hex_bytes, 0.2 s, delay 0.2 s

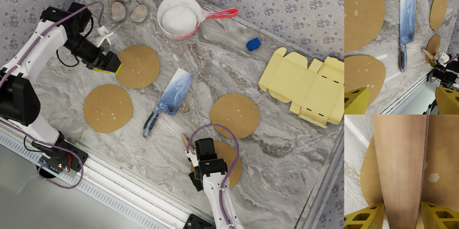R 115 1045 -1, 4 100 -9, 89 0 46, 38. L -192 900 340, 64 70 -33, 63 -72 -31, 70. Camera 1062, 0 98 21, 100 0 0

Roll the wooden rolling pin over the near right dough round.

8097FE8037F98087FB9828008008008008008003E5
